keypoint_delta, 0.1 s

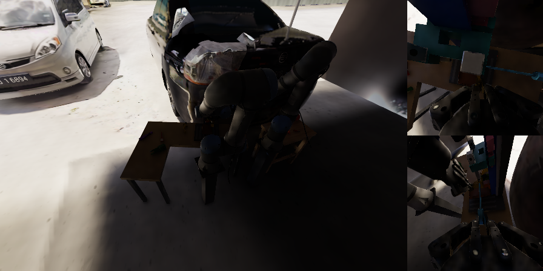R 206 753 969, -59 78 -22, 2 29 96, 16. L 74 782 925, -12 97 22, 98 8 18, 9. Camera 1448, 0 71 70, 100 0 0

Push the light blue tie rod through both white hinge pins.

R500500500500504514499496485 L500496500491500498509501502
